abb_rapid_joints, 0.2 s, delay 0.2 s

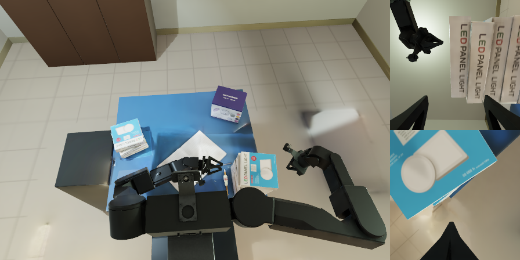R joints -96 105 108 -98 -89 54 68, 207 -480 312, 6 34 -94, 71 -67 -20, 0. L joints 31 -16 -72 95 -55 1 30, 262 -164 246, -16 -99 2, 0 -2 -100, 63. Camera -139 -20 1330, 50 -3 -87, -7 -100 -1
T_ROB_R: MoveAbsJ [-95.9,105.0,108.0,-98.1,-89.4,53.8,68.4], vmax, fine, tool0;
T_ROB_R: g_MoveTo 0.0;
T_ROB_L: MoveAbsJ [30.8,-16.3,-72.2,95.2,-55.4,0.8,29.8], vmax, fine, tool0;
T_ROB_L: g_MoveTo 63.1;

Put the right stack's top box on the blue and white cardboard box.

T_ROB_L: MoveAbsJ [30.9,-16.2,-72.4,94.9,-55.8,0.4,29.6], vmax, fine, tool0;
T_ROB_L: g_MoveTo 64.4;
